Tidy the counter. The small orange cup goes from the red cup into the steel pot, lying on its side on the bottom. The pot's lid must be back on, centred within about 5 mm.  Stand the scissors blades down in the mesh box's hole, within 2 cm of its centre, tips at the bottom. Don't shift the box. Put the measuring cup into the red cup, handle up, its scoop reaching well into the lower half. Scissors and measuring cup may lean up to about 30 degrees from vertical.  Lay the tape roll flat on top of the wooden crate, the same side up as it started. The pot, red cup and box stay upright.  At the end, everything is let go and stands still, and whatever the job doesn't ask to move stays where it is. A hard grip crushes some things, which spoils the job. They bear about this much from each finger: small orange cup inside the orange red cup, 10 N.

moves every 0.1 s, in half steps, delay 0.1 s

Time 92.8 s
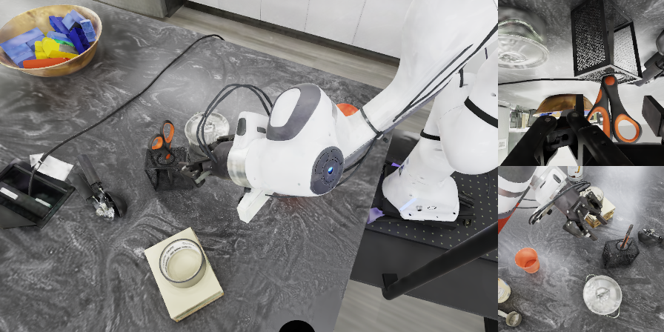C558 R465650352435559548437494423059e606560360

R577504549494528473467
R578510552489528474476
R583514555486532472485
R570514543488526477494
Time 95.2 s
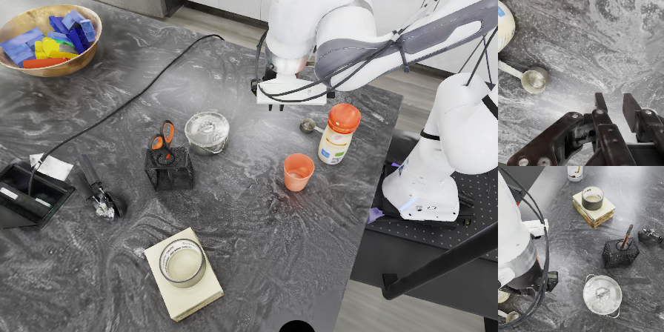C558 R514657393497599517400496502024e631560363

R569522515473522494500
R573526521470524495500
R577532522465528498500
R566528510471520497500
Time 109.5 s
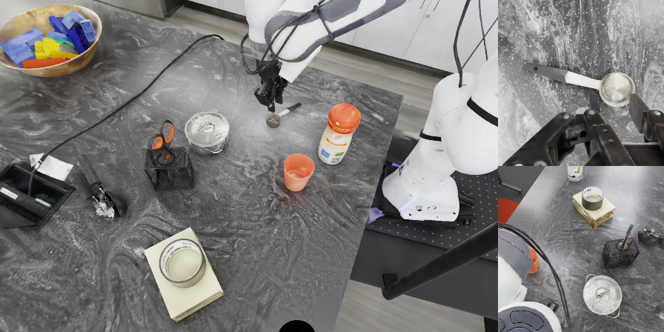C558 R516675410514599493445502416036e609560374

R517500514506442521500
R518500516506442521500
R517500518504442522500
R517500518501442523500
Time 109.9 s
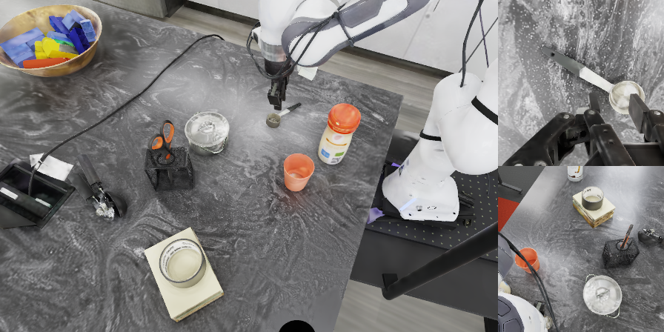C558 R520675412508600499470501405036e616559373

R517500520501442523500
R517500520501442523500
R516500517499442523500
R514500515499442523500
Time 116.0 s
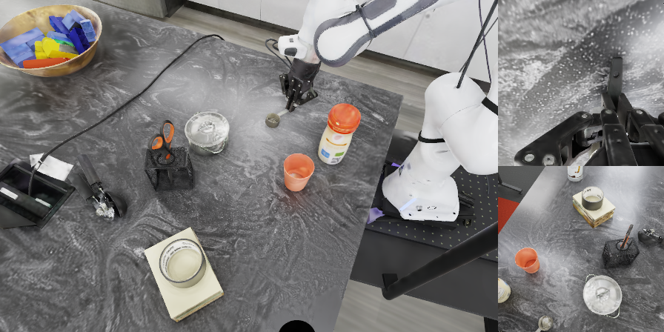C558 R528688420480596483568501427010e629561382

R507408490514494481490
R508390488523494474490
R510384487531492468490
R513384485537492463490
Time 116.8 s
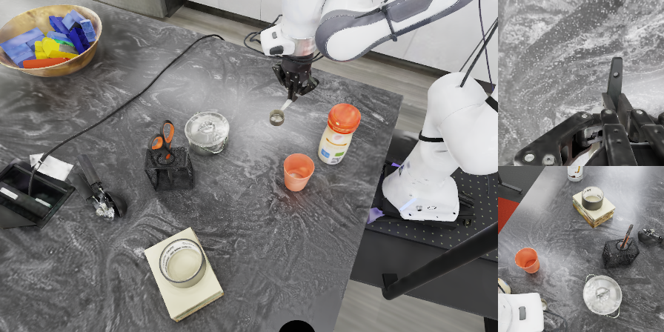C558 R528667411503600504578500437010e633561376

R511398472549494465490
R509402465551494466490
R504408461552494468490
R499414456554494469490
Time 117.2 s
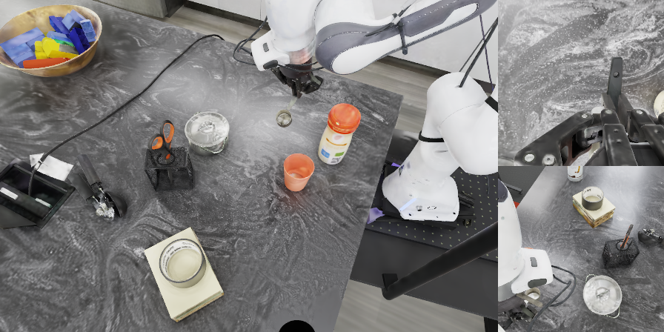C558 R530654403519594527584498445010e631560372

R498416451555494471490
R496422446555494471490
R493424443556494474490
R492430439558494476490
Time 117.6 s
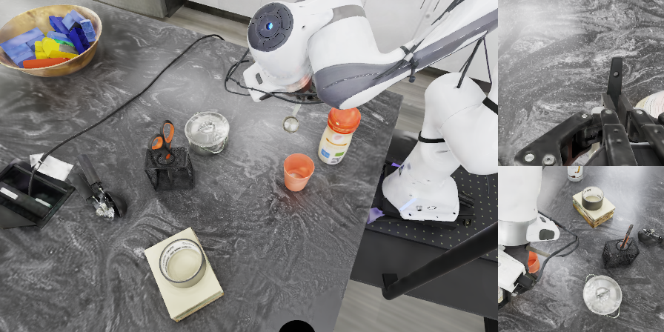C558 R530646393529582549588497452010e624559368

R489434436557494478490
R488440431559494479490
R487444429558492481490
R483452426560492483490
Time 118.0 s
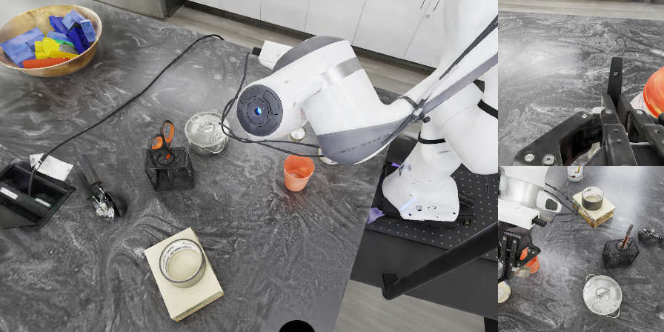C558 R530642381534564569591496459010e613559364

R483456421559492485490
R483460447546498493490
R482466450544498495490
R482468457540498498490
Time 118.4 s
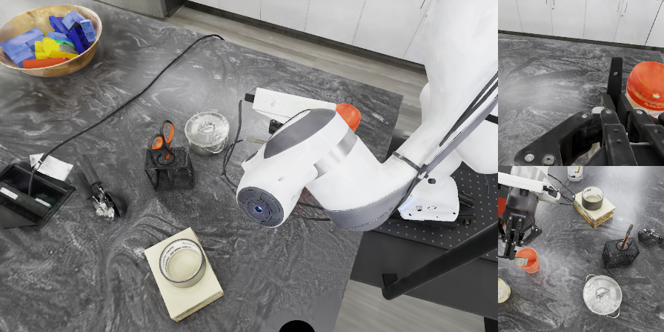C558 R530641369533544584594494466010e601561357

R484468457540498498490
R485468466533500502490
R487470469530500503490
R487468475530500505490
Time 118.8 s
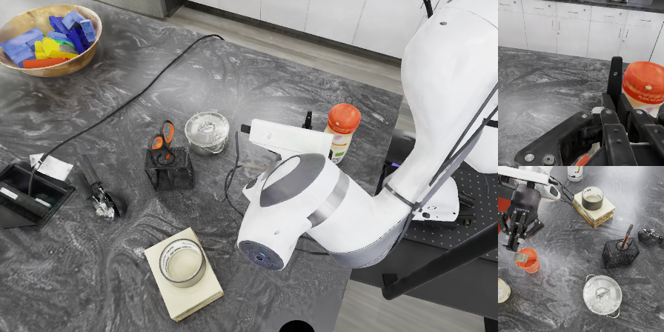C558 R529642364532531590595493469010e593564353

R489466476527500506490
R488468477525500506490
R488468477525500508490
R488464484520500508490
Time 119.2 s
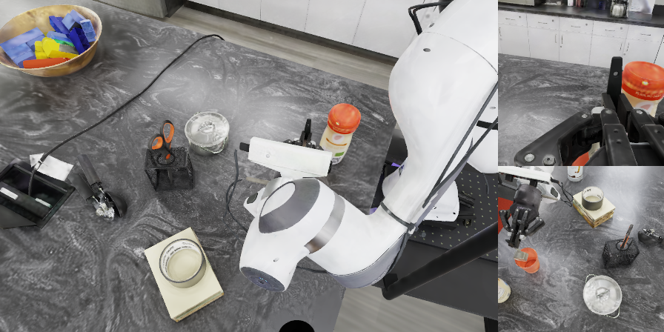C558 R529643361531524592595493470010e588566350

R488466484520500508490
R488466484520500508490
R490466484520500508490
R490464486518500510490
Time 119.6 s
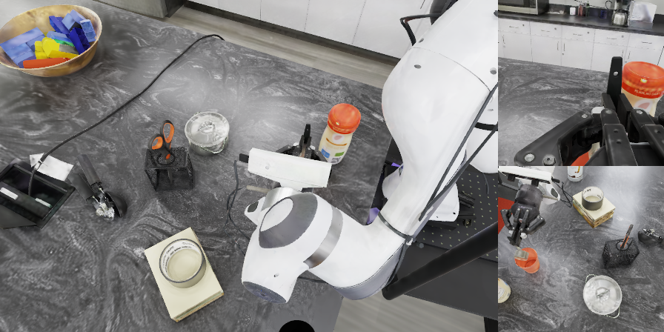C558 R529644358530518594596493471010e585568348

R490462491515502511490
R491460495513502510490
R490458497513502512490
R490458497513502512490
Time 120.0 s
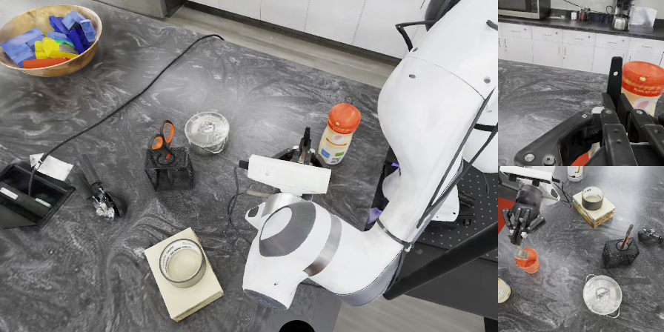C558 R528645357529516594596493472010e584569347

R492460498513502512490
R495468496510502509490
R497480497506502506490
R498490499
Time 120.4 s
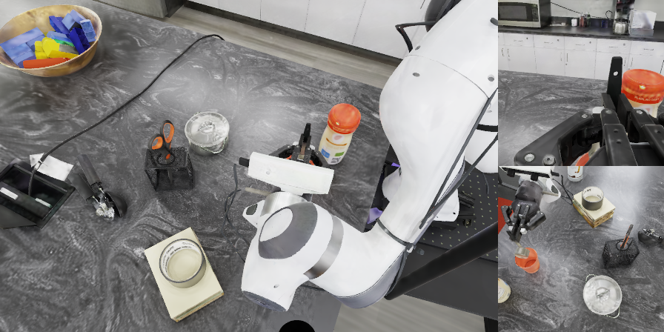C558 R528640357529513595596498471010e584569347

hold
R499502504
R499504504
hold
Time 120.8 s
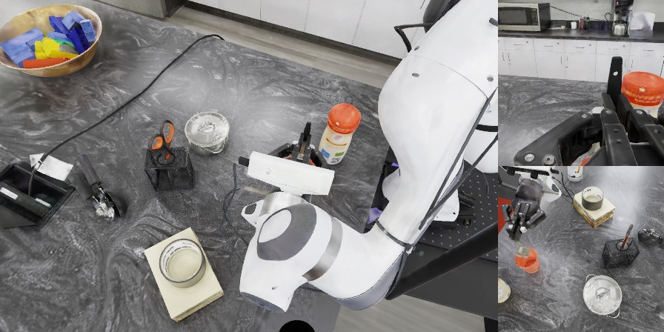C558 R527639357529512595596500471010e583569347

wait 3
R501502498
R500506500
R503518499
R503530499
R503548499
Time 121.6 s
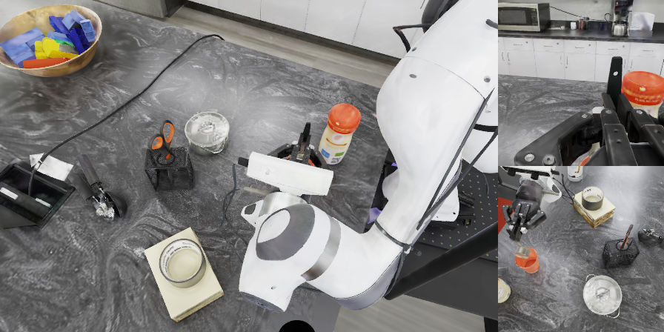C558 R527640357529512595596500471010e582569346

R503562499
R502576501
R504582501
R506580502
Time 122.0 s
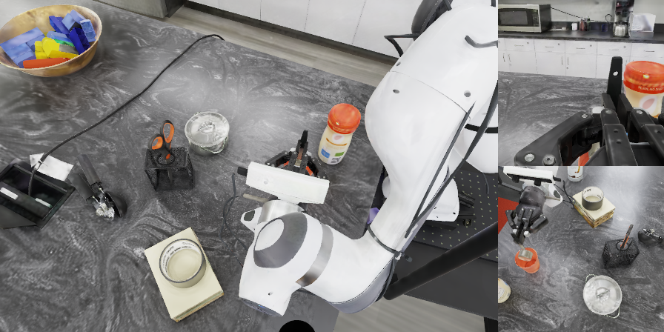C558 R527646356529510595596500471010e579572345

R508574502
R510560503494504500490
R511552504494504500490
R511546504494504500490
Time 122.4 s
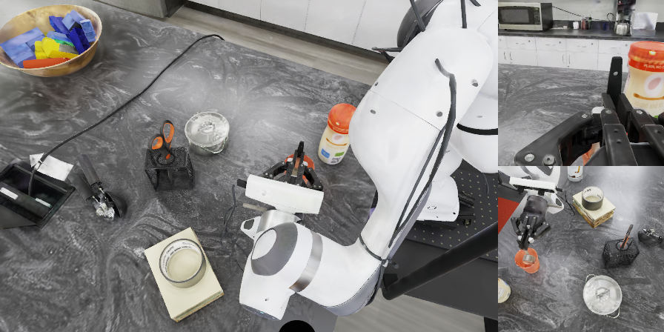C558 R526655356528510595596500472010e575575344

R511542504493504502490
R510538501495502503490
R512536502495502503490
R511534504496502501490
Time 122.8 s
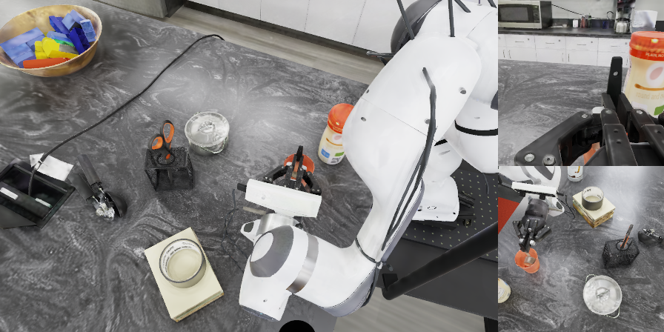C558 R526659356528510595596500472010e573576343

R511532504496502501490
R511530504494504500490
R511526504493504502490
R511522504493504502490
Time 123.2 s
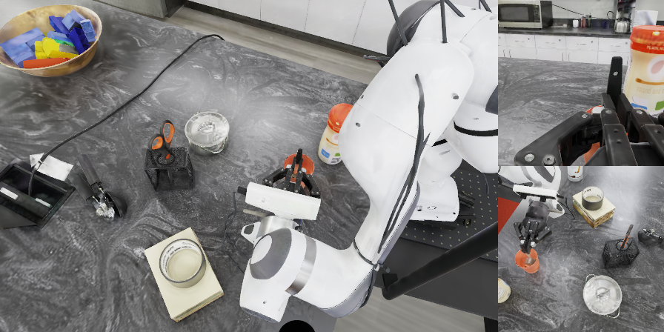C558 R526661356528510595596499472010e572577343

R510518503495504503490
R511518504495504503522
R511516504496502501522
R510514503496502501521
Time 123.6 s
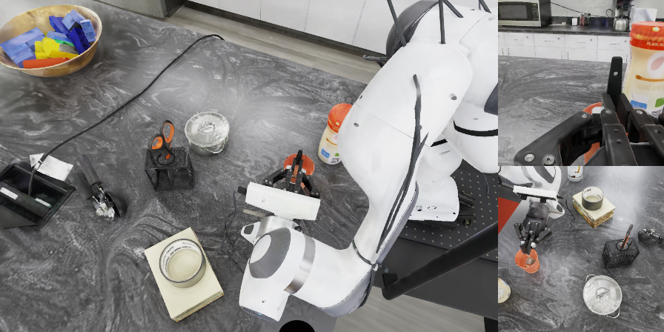C558 R526663356529511595596500471015e572577343

R508508502497500501513
R506502500
R503498499
R503496499
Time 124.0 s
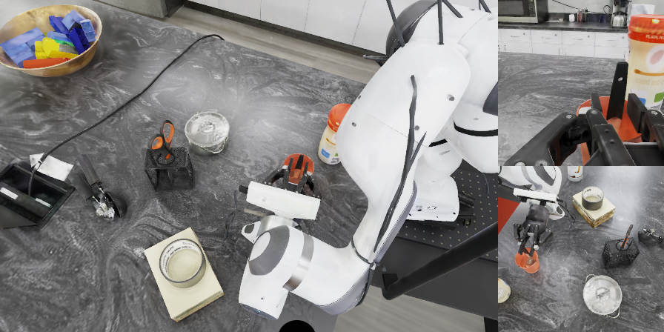C558 R527665357530512595595499470032e571577343

R503494499
R502494501
R499496502
hold
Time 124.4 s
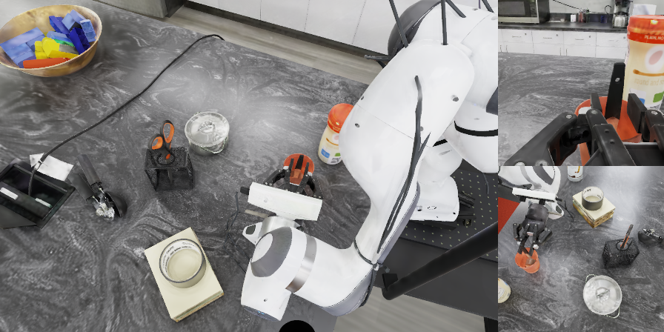C558 R528664357529512595596500471032e572577343

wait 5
R497498495
R497496491
R492492479
R489486467
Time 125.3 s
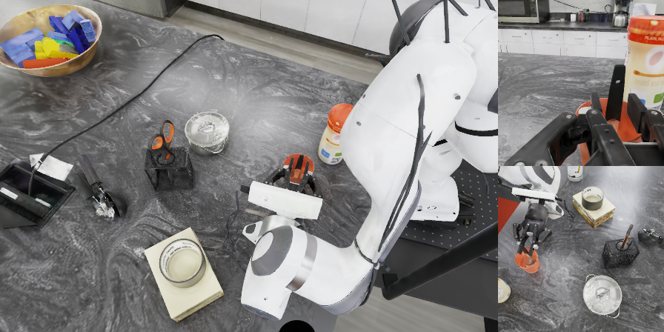C558 R528664357529513595596500471032e573577343

R483476447
R480468435
R482468442502502494500
R482472444504504493500
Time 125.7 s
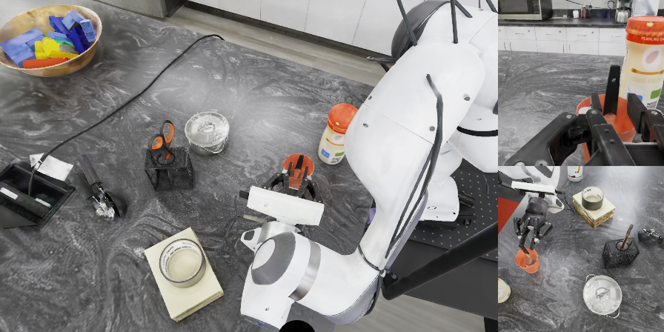C558 R526661351527515595596502472032e573577341

R484478451504504493500
R485482455504506493500
R488484458504504493500
R489484463506504494500
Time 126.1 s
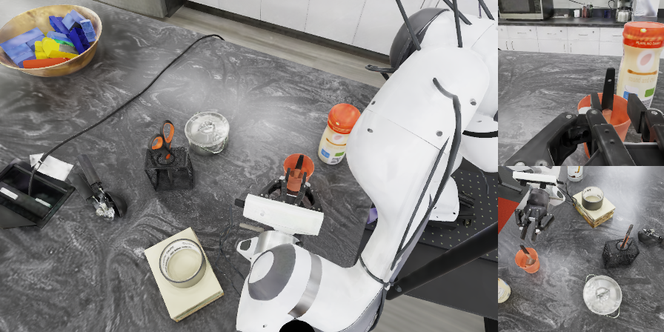C558 R524658346527516595596501472032e573578339

R492484466506504494500
R491486468506504494500
R491486470504504493500
R492486470504504493500
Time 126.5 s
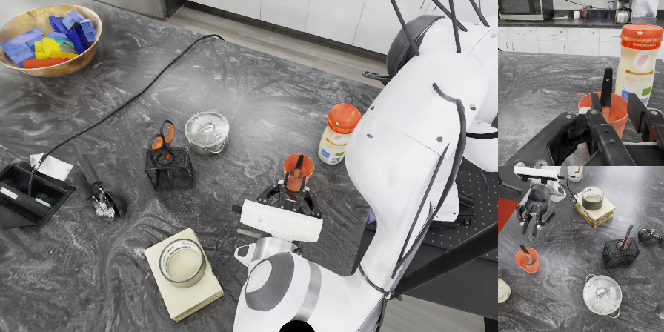C558 R523657342527515595596502472032e572579337

R493488475504504493500
R496490480504504493500
R497494484506504494500
R498494487506504494500
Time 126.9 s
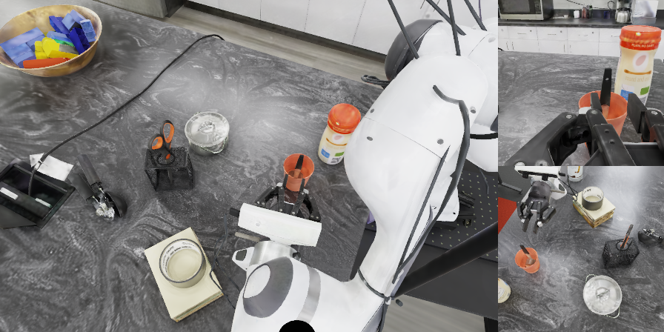C558 R522656340527515595596501472032e571580337

R497494489506504494500
R499494489504504493500
R497496489504504495500
R498498493
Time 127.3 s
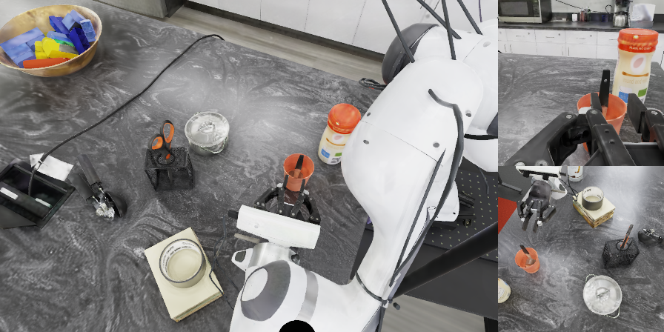C558 R522655340529513595596500471032e570581336

R497500497
hold
hold
hold
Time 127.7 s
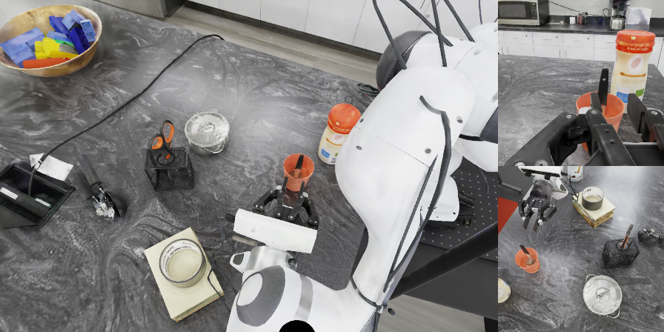C558 R522655338530512595595499470032e569583335

R501498504
R501498504
hold
hold
hold
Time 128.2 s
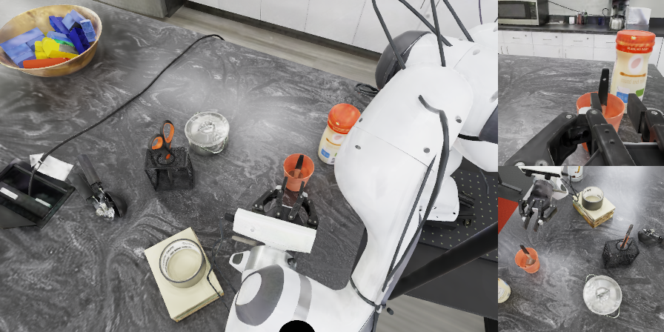C558 R522655339530512595595499470032e568583335

hold
hold
hold
hold
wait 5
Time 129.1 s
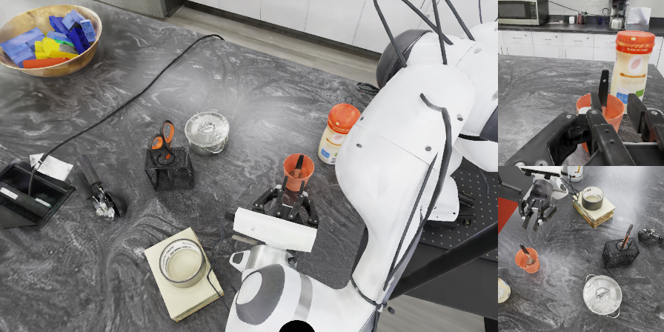C558 R522655339530512595595499470032e569583335

hold
hold
hold
hold
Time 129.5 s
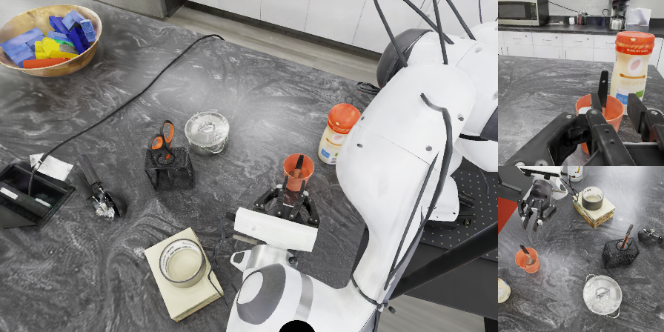C558 R522655339530512595595499470032e569583336

done
